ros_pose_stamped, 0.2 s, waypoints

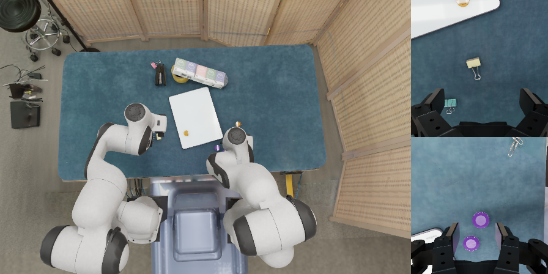R 311 -163 85, 1 0 -100, -100 1 -1, 42. L 358 199 196, 0 2 -100, -100 1 0, 85. Camera 101 -50 1427, 19 0 -98, 3 -100 0
right_pose: {position: {x: 0.3108, y: -0.1632, z: 0.0854}, orientation: {x: -0.702, y: 0.712, z: -0.005, w: 0.003}}
right_gripper: {position: 0.0422}
left_pose: {position: {x: 0.3580, y: 0.1988, z: 0.1962}, orientation: {x: -0.703, y: 0.711, z: 0.007, w: 0.006}}
left_gripper: {position: 0.0847}

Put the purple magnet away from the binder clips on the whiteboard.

right_pose: {position: {x: 0.3075, y: -0.1554, z: 0.0519}, orientation: {x: -0.697, y: 0.717, z: 0.003, w: -0.001}}
left_pose: {position: {x: 0.3326, y: 0.2213, z: 0.2162}, orientation: {x: -0.697, y: 0.717, z: 0.000, w: 0.000}}
left_gripper: {position: 0.0849}
